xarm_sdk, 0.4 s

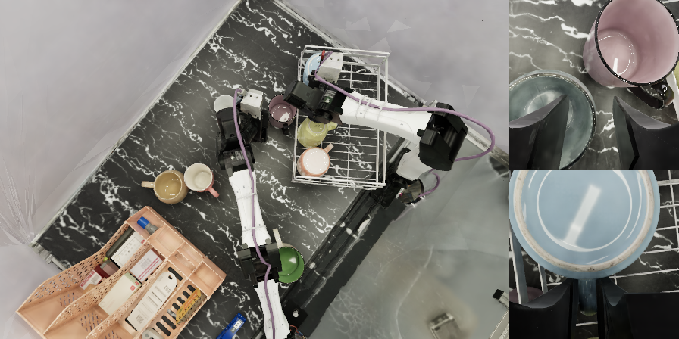R 360 -339 100, 32 -69 -65, -89 -45 4, 15. L 440 -162 82, 11 -82 -57, -93 -29 24, 39. Camera 278 68 1057, 9 -10 -99, -78 -62 0
right.set_servo_cartesian([360.2, -338.8, 100.2, 176.8, -49.2, -60.7])
right.set_gripper_position(142)
left.set_servo_cartesian([439.6, -162.0, 81.9, 157.2, -52.2, -54.5])
left.set_gripper_position(367)

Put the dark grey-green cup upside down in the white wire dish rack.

right.set_servo_cartesian([357.2, -331.9, 114.3, 176.8, -49.0, -60.7])
right.set_gripper_position(401)
left.set_servo_cartesian([434.4, -158.1, 98.9, 156.1, -50.7, -53.7])
left.set_gripper_position(0)
